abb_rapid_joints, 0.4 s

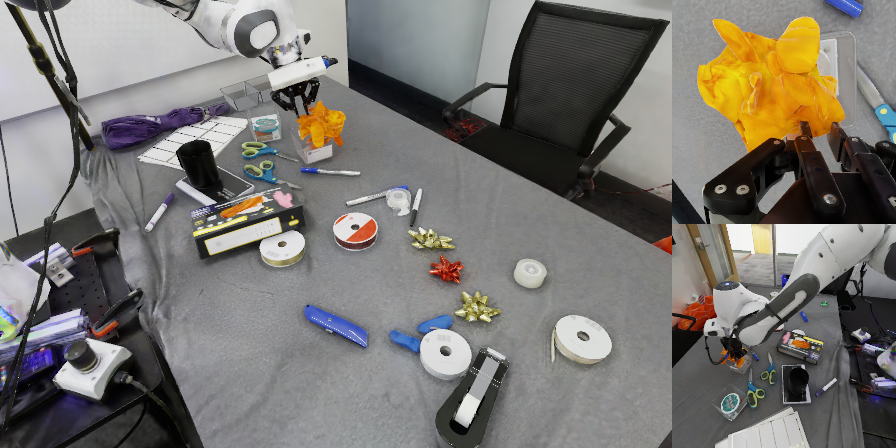R joints 12 46 1 -84 1 141 -60, 751 167 124, 18 5 -98, -93 34 -16, 22. Camera 281 -727 624, 39 63 -68, 82 -57 -6
MoveAbsJ [11.9,45.8,0.5,-83.8,0.7,140.9,-59.9], vmax, fine, tool0;
g_MoveTo 22.5;

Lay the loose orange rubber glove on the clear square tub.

MoveAbsJ [12.5,43.8,0.1,-87.4,0.3,142.8,-59.1], vmax, fine, tool0;
g_MoveTo 0.0;
